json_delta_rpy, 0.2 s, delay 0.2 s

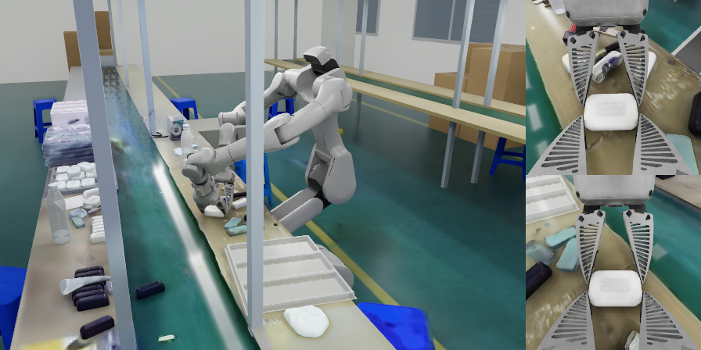R 285 -22 23, 34 48 -81, 82 -57 0, 87. L 310 15 23, -33 -48 -81, -82 57 0, 87. Base. Camera 796 1682 812, -36 -87 -34, -92 39 0

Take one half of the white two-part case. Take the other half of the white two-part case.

{"right": {"position": {"x": 5.0, "y": 0.2, "z": 8.8}, "rotation": {"roll": -0.1, "pitch": 0.3, "yaw": 2.7}, "grip": 0.58}, "left": {"position": {"x": 3.6, "y": 1.3, "z": 8.7}, "rotation": {"roll": 0.3, "pitch": 0.0, "yaw": 2.3}, "grip": 0.59}}
